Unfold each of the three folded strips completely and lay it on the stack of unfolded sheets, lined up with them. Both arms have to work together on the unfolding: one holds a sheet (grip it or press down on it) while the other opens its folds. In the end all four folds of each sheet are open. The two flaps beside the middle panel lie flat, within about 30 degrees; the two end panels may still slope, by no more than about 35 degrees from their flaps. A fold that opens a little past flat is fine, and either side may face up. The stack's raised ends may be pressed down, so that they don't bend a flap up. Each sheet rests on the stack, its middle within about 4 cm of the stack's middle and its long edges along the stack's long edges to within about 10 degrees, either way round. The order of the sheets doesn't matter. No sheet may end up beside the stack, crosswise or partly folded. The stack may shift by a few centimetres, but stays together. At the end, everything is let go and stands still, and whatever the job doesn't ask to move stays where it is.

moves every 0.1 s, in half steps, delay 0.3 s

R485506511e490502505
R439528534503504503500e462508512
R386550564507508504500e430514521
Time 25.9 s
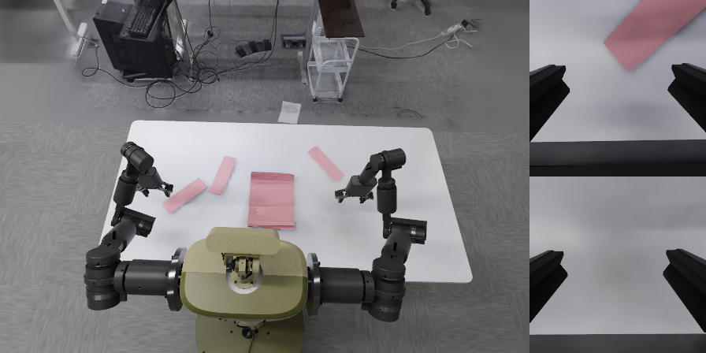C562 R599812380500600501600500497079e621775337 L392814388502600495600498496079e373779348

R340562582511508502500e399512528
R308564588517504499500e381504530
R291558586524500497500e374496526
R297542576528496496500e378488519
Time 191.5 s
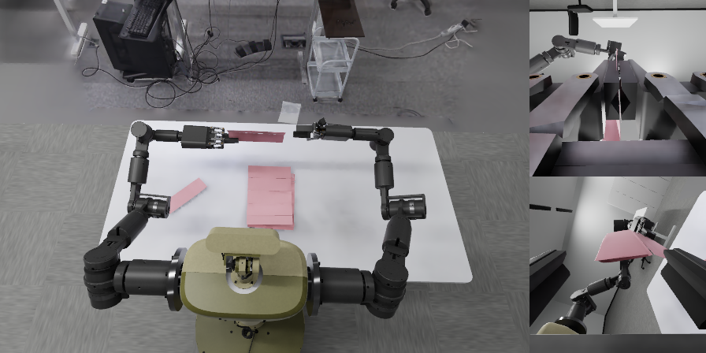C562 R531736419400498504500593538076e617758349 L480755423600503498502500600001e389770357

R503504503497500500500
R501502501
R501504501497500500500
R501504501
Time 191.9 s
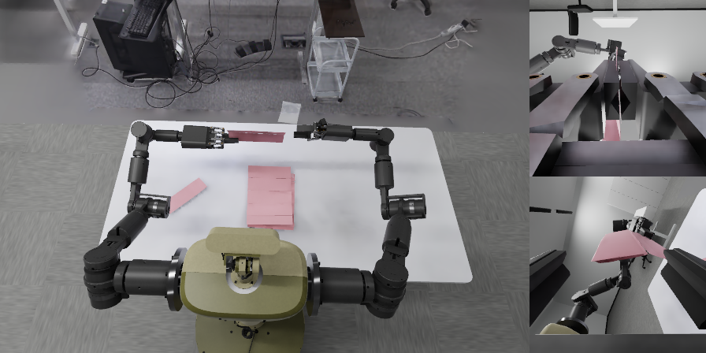C562 R531737419400498504500594535076e617758349 L480755423600503498502500600001e389770357

R501504501497500500500
R503504503496500499500
R503504503
R500502503497500500500
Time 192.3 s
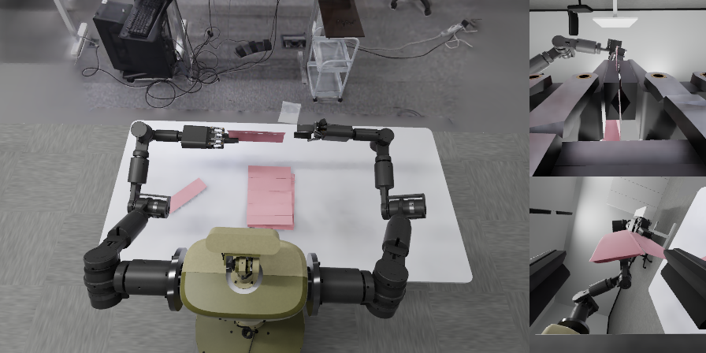C562 R532738420400498504500594533076e617758349 L480755423600503498502500600001e389770357

R500504503
hold
hold
hold
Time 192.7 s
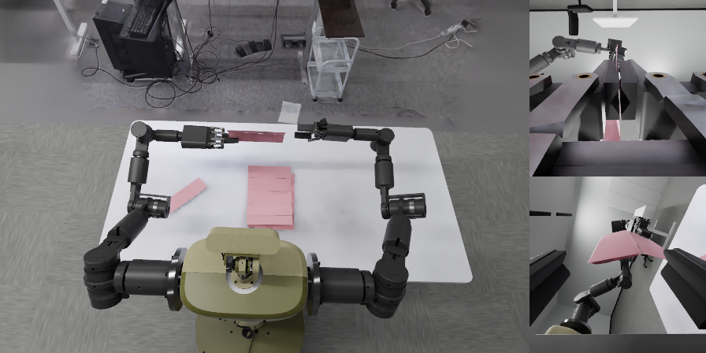C562 R532738420400498504500595531076e617757350 L480755423600503498502500600001e389770357

hold
hold
R500500500455500502460
R500500500414498503460
R497492494440506495460
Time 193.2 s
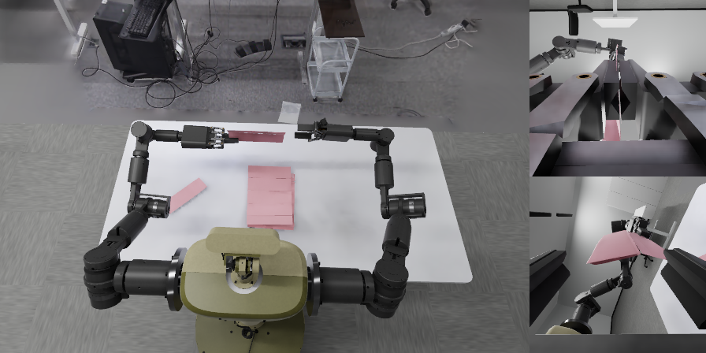C562 R532738420400498504500595531076e618757349 L480755423600503498502500600001e389770357

R492482490475512486460
R497488492491510489472
R495488493489510488486
R492484490482512484500
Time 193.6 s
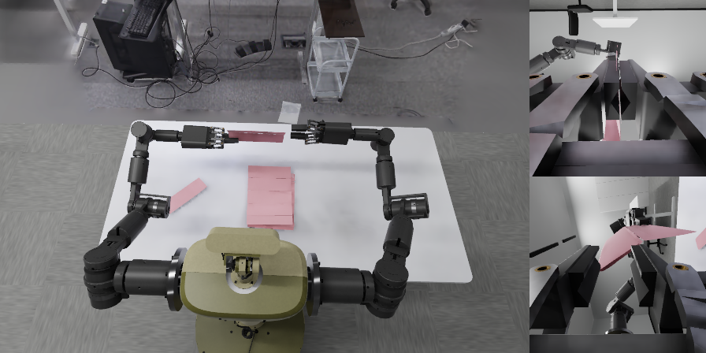C562 R531736419400504508503599487014e621757348 L480755423600503498502500600001e389770357

R494484492489508488500
R495484493489510488500
R491482489482512484500
R494486492489508488500
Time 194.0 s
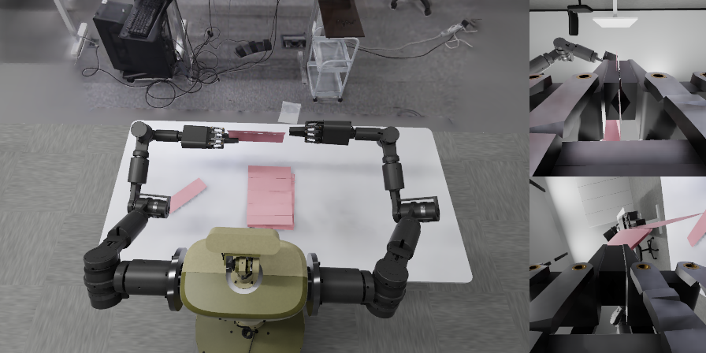C562 R529733417402513513510597478000e628754345 L480755423600503498502500600001e389770357

R495484493491508489500
R491482489484512485500
R494484492489510488500
R493496499497504494500
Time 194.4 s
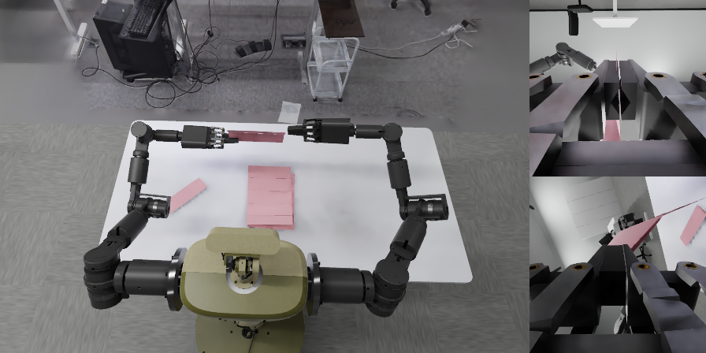C562 R528732415405525518518592465000e631748346 L480755423600503498502500600001e389770357

R490506502
R490506502
R490504502
R490504502
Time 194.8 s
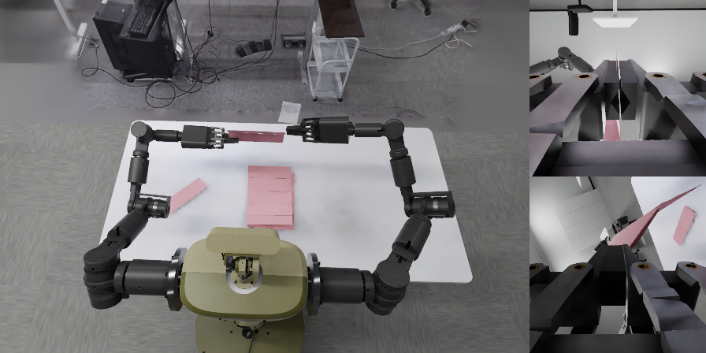C562 R526729414407531521521589460000e633744346 L480755423600503498502500600001e389770357

R492504500
R493504502
R497502500515498498500
R497500497532494497500
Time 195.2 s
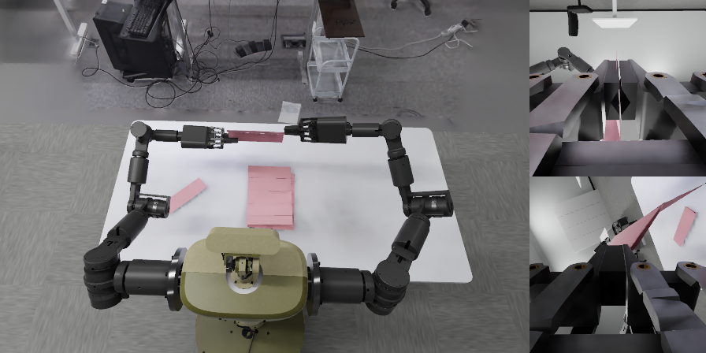C562 R525730415407531522520589460000e632745346 L479756424600503498502500600001e389770357

R497500497537494495500
R499502499535496494500
R500502497535496494500
R500502497534494495500
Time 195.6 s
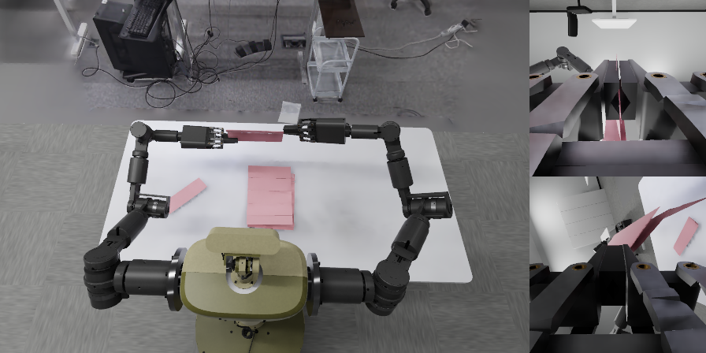C562 R524729415407528525523595478000e632747345 L479756424600504498502500600001e389770357

R500502497534496495500
R497502497535496494500
R498502496534496493500
R500502497532496494500
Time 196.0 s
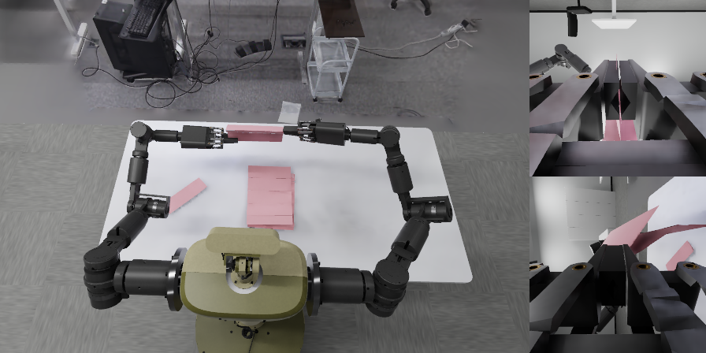C562 R524729415408525529527596505000e634750343 L479756424600504499501500600001e389770357

R500502497535496494500
R499504499535496494500
R500504497534498493500
R498502496532498494500
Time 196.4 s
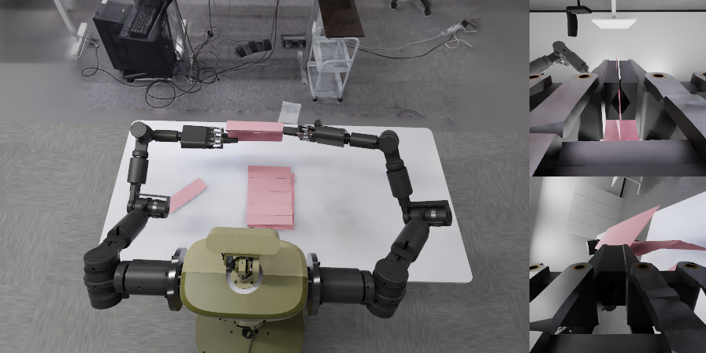C562 R524729414408522532532590531000e634754341 L479756424600504499501500600001e389770357

R498502496532496494500
R500504497532496494500
R499502499534498493500
R497502497534498493500
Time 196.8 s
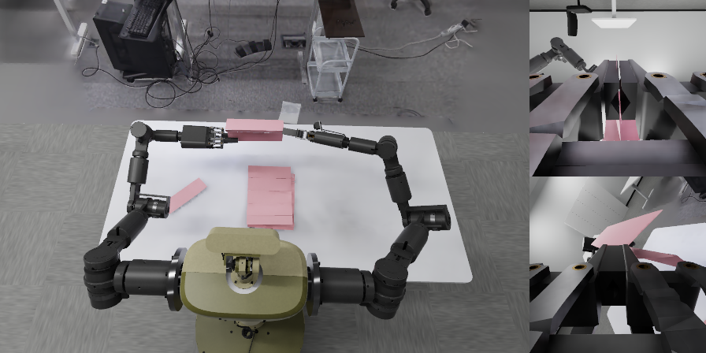C562 R523729414408518535535577554000e635758339 L479756424600503499501500600001e389770357

R498504496534498493500
R500504497532498494500
R500504497532498494500
R497504497532498494500
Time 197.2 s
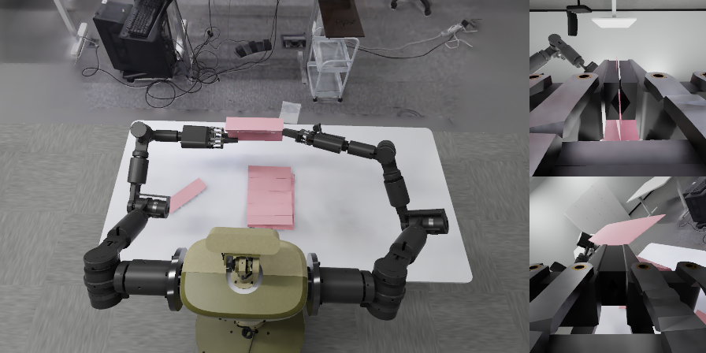C562 R523730413408514538538558572000e634762337 L479756424600503498502500600001e389770357

R499502499518500498500
hold
hold
hold
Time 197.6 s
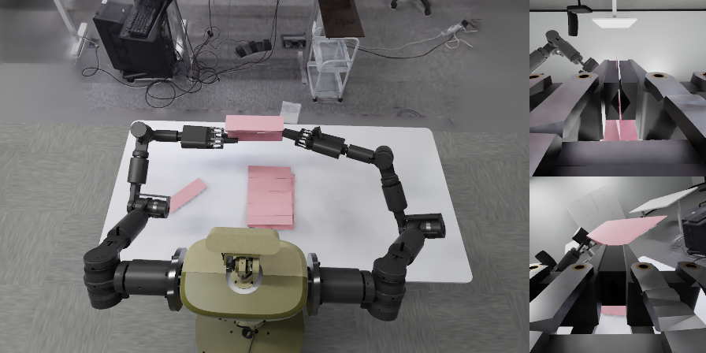C562 R523730413409509539540540583000e634766334 L479756423600503498502500600001e389770357

hold
R511502499
R523500499
R525500499
R516500501535496485540
R506500500568492470540
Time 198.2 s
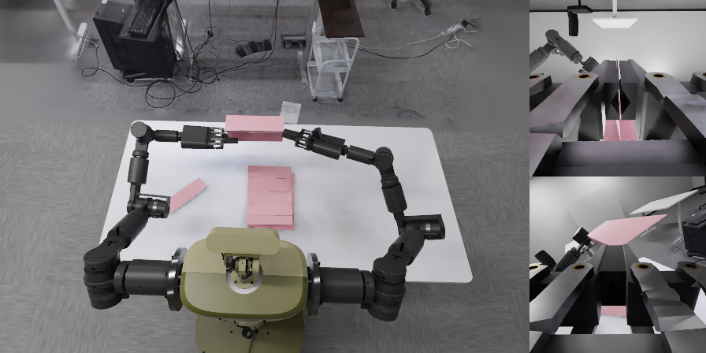C562 R524731412408509538539540583000e634767334 L479756423600503498502500600001e389770357

R501498501575492468534
R501498501576492469514
R500506503552486485500
R497514506524478500500
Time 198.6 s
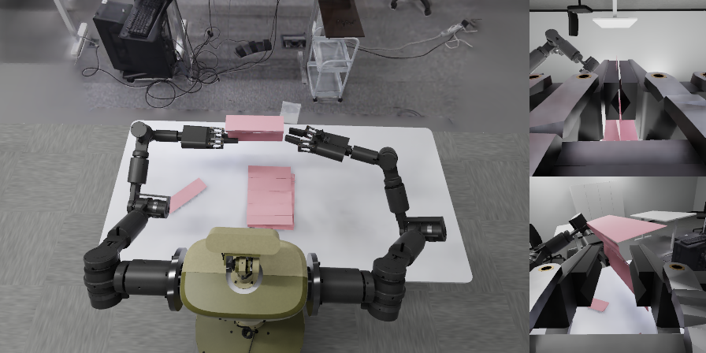C562 R527731412408510538538496592038e634768333 L479756423600503498502500600001e389770357

R496516504516474506500
R496514504517474505500
R496512504517474505500
R496512504517474505500
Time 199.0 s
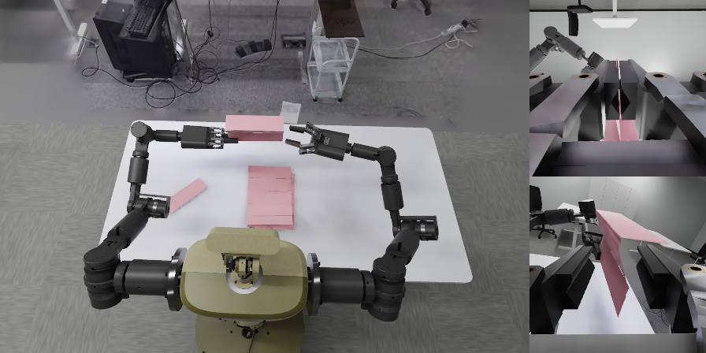C562 R527734413404506527524467591039e628770337 L479756423600503498502500600001e389770357

R494512503517474505500
R497512503519474503500
R486504501509484502500
R473498500
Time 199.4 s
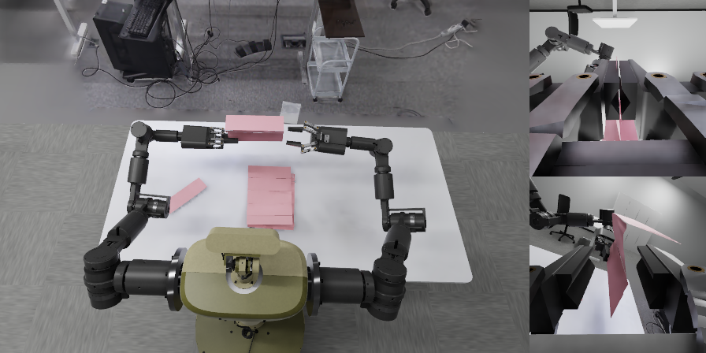C562 R526738414400500509508454589039e619767343 L479756423600503498502500600001e389770357

R470498500
R472500501
R476494508492500500500
R479486514483500501500
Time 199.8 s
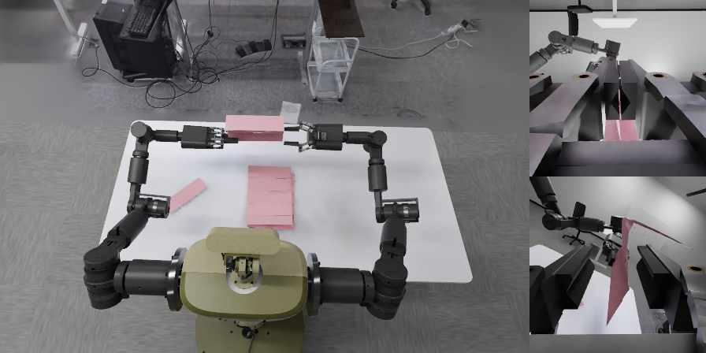C562 R522738414400499502502451587039e613763348 L479756423600503498502500600001e389770357

R485484514484500499500
R491482513486500501500
R494476513486502501500
R494474513484500499500
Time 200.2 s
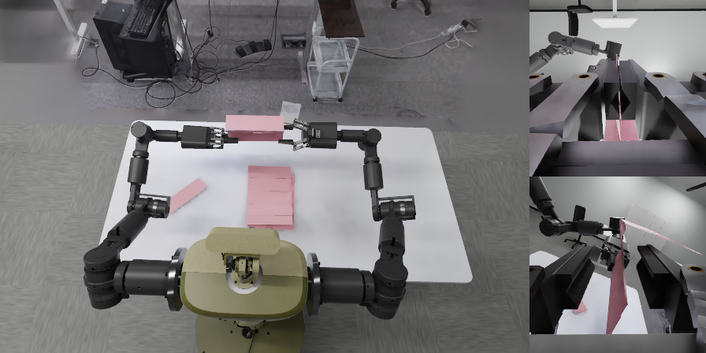C562 R518736416400499502502459591039e610761350 L479756423600503498502500600001e389770357

R496482510489500501500
R499480507489500501500
R500476508484500499500
R500472508483500501500
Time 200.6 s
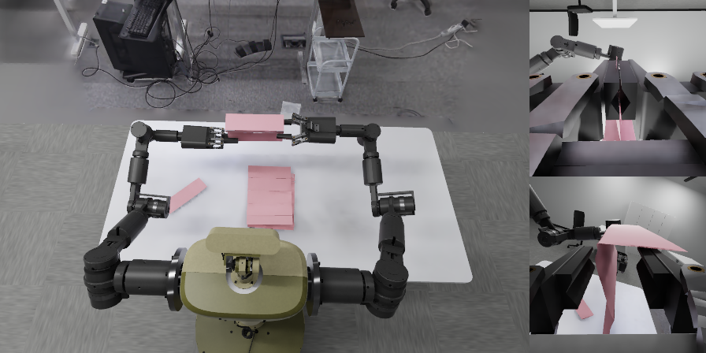C562 R517731419400499502502468595039e609757353 L479756423600503498502500600001e389770357

R502478507480500501479
R500486506476500500479
R500486508480500501476
R499484510486500501493
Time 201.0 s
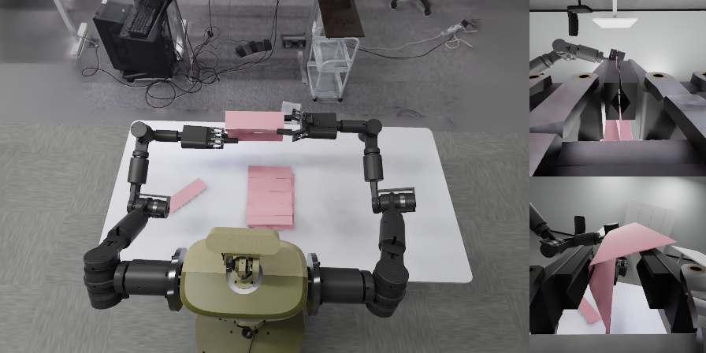C562 R517727420400500502502482598033e608754354 L479756423600503498502500600001e389770357

R500488506492500500500
R499494501
R500498500
hold
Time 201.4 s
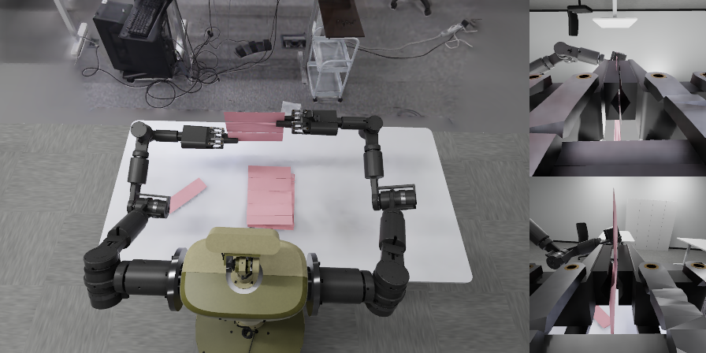C562 R517725421400499502502493600004e607751355 L479755423600503498502500600001e389770357

R500510500500502500509
R499518499499502501509
R499522499497500500507
R500520500
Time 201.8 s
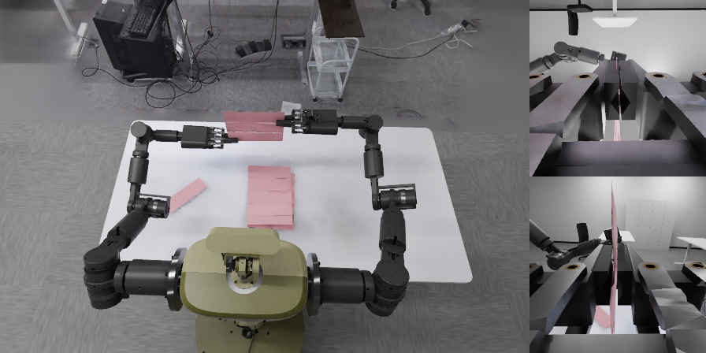C562 R516725421400499502502493600006e607751355 L479755423600503498502500600001e389770357

R500516500497500500500
R499516499
R499514499
R499512499497500500500
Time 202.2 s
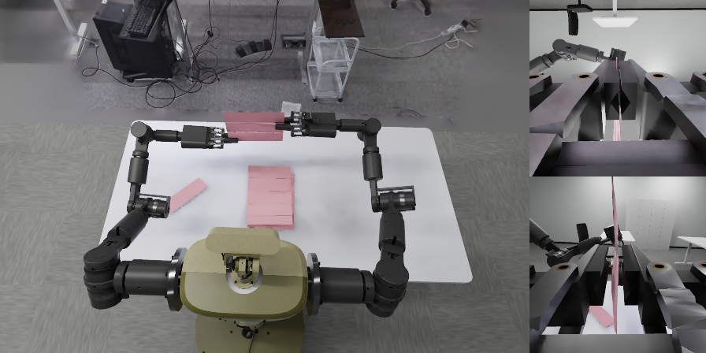C562 R516729421400499502502495600012e607754354 L479755423600503498502500600001e389770357

R499512499
R500510500
R500508500
R500508500497500500500
